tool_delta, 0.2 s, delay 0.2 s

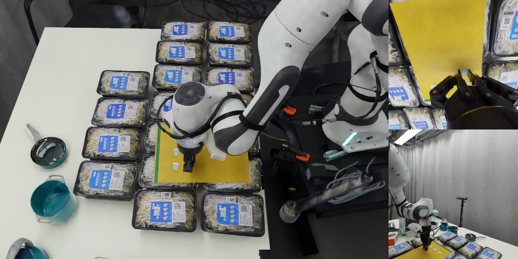R -11 948 489, 0 100 -1, -10 -1 -99, 26. Camera 1036, 0 84 55, 100 0 0

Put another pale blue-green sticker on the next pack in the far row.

R491486464502500501474
